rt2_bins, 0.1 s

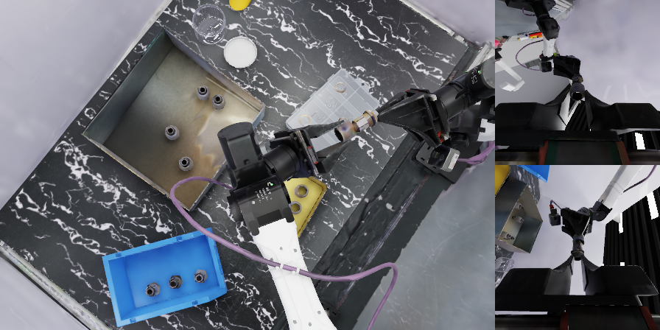R 189 -120 320, 39 92 0, -41 17 90, 18. L 236 -48 328, -32 -88 -36, 85 -44 31, 33. Camera 274 166 1027, 8 -11 -99, -80 -59 0

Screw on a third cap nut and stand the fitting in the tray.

0 128 128 128 128 128 128 255 128 128 128 128 128 128 255
